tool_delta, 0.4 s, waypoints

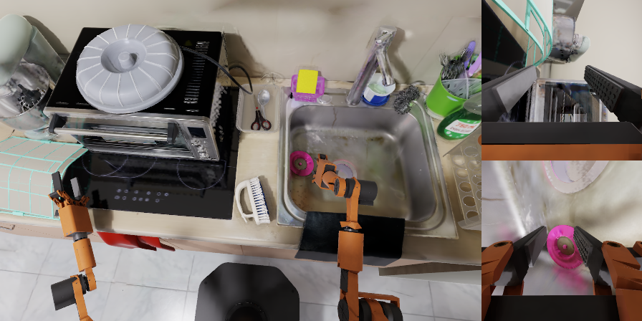R 252 985 411, 4 84 54, -19 54 -82, 42. L -571 773 301, -40 -10 91, -7 -99 -14, 71. Camera 1037, -3 91 41, 100 4 0

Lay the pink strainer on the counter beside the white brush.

R451536488509499517501 L500500500500500500502
